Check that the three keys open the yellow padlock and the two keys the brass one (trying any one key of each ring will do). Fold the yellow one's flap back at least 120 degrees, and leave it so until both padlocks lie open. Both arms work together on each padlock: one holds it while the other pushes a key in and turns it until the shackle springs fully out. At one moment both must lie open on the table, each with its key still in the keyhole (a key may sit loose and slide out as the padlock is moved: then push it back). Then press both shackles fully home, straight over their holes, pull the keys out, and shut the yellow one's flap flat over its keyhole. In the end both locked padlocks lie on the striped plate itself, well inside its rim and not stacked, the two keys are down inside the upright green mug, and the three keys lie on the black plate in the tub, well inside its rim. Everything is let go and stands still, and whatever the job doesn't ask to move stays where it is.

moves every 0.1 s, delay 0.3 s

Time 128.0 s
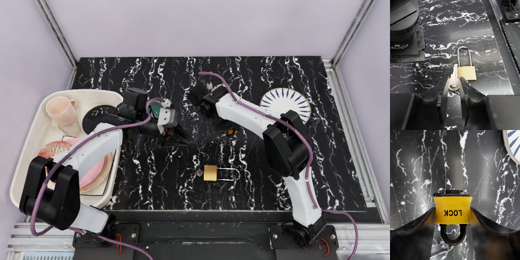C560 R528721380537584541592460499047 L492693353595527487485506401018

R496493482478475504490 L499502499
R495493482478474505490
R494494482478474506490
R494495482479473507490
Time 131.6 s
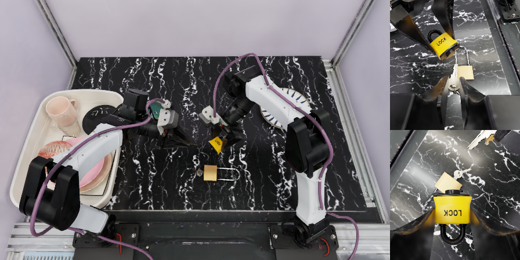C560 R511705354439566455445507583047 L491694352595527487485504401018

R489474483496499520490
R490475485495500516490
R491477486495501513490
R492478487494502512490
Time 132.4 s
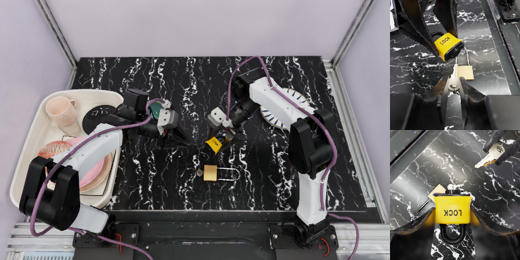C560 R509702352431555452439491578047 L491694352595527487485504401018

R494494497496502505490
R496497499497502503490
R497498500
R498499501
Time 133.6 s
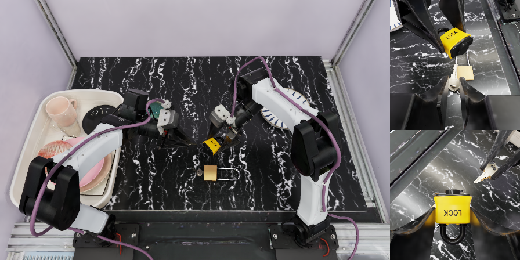C560 R507697350426546451441491580047 L491694352595527487485504401018

hold
L505500501499498501490
L509500501499497503490
L512501501499495504490
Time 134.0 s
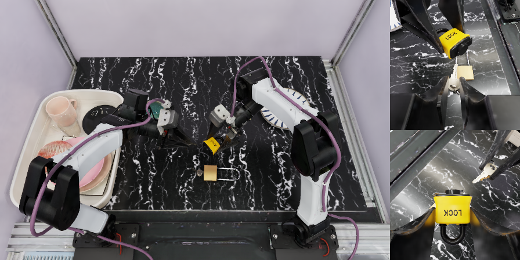C560 R506697350426546452442490581047 L491694352595527487485504401018

L513500501498495504490
L509499502499495503490
L508499503499495502490
L508500502499496501490
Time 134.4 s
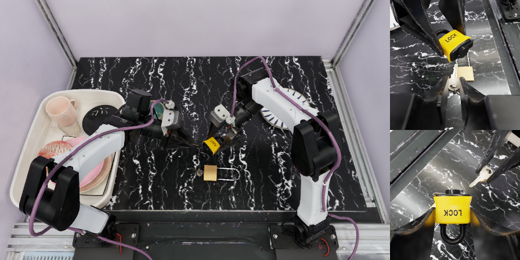C560 R506697350426546452442490581047 L494694352595529488486504401018

L507499501
L505499501
L504498500
L504499499
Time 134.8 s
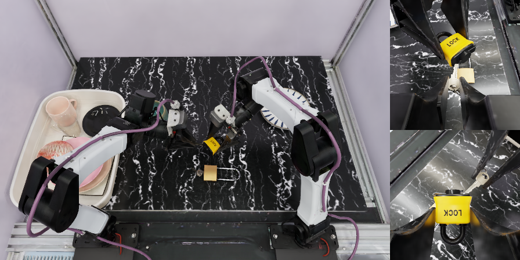C560 R506697350426546452442490581047 L496695352594532491489503401018

L505499498
L505498497
L505497498
L504497498
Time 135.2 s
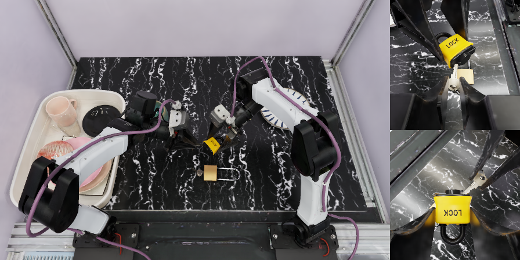C560 R507697350426546452442490581047 L497695351594532491490502400018

L504497498
L504497498
L504497498
L504497498
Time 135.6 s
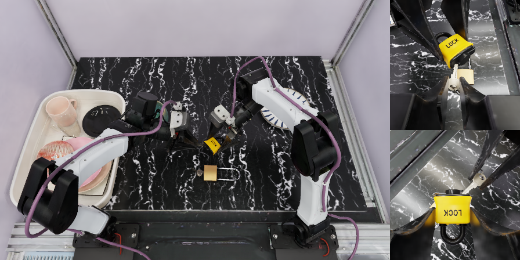C560 R507698350426547452441490580047 L497695351594532493491502400018

L503497498
R498499500 L503497498
R498499500 L502497499
R498499500 L500498501
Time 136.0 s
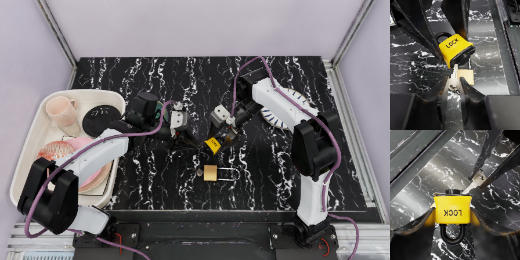C560 R507698350426547452441491581047 L497695351594532493492502400018

R498499501 L500498501
R498499501 L500498501
R499499501 L500498501
R499499501 L500498501
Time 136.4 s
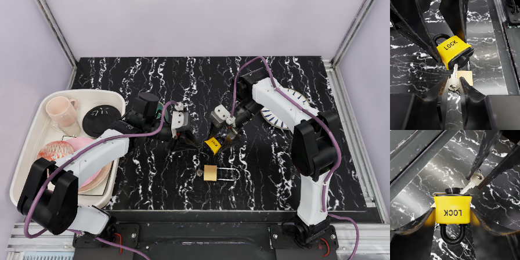C560 R507698350426547452441491581047 L498695351594532492491502400018

R499499501 L500498501
hold
R498499501
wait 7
L501499500500501499490
L502499500500501497490
L502499500
hold
L500503498
R500500498 L497506497
R501501497 L496508495499498502490
R501501496 L495508493498497502490
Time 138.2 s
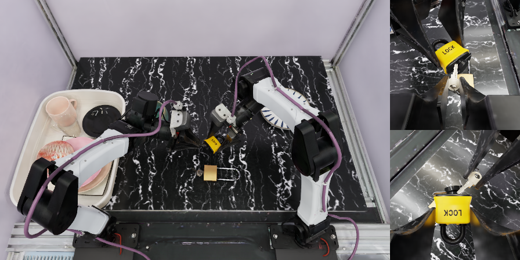C560 R507697351425547453442489581047 L499693351595529491489504401018

R502501496 L495506490498497502490
R503502497 L495506489498496503490
R503502498 L496507490498489503490
R503502498 L498508491499482503490
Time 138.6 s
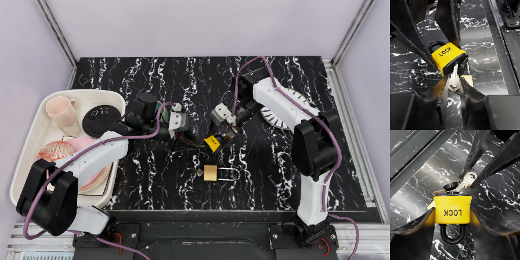C560 R506697351424546453443488581047 L498693349596527490489505401018

R503502498 L498509494499475502490
R503502499 L499506500500471502490
R503502500 L498504507500468501490
R502502500 L498505510500466501490
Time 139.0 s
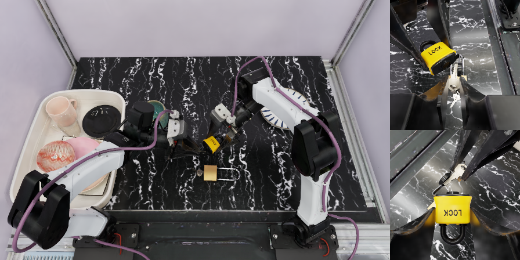C560 R506697351425546453442489581047 L498694344596527495494505400018

R502502501 L496506511500465500490
R502502501 L494506512500464500490
R502502501 L492506513500463500490
R501502501 L491505515501462500490
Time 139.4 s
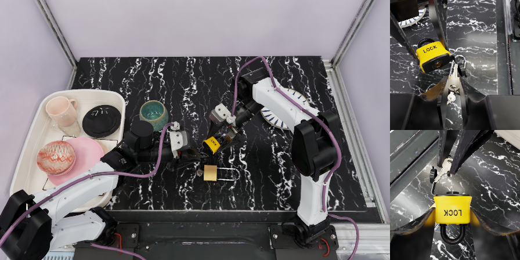C560 R507697350425545452442490581047 L499694340595526515514507401018

L489505517501469501490
L487504519501476501490
L486504521500482501490
L488503517500486501490
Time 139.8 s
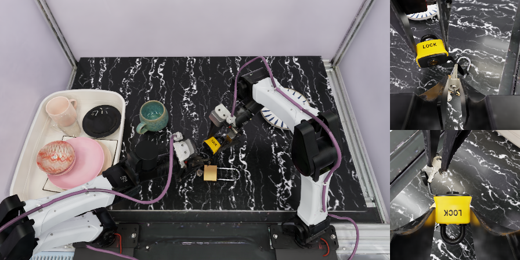C560 R507697350425546452442490581047 L501694337590525536536508407018

L490504513500489501490
L491504511501491501490
L492504509501493501490
L494503506501495501490
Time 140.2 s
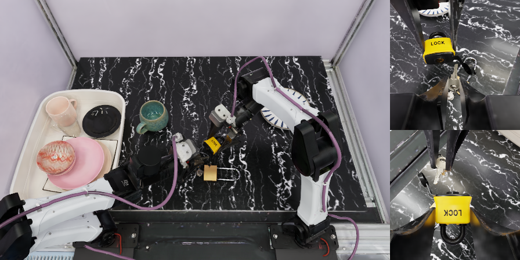C560 R507697350426547452442490581047 L500694339586525546545508411018

L497500504500497501490
L499498502
hold
hold
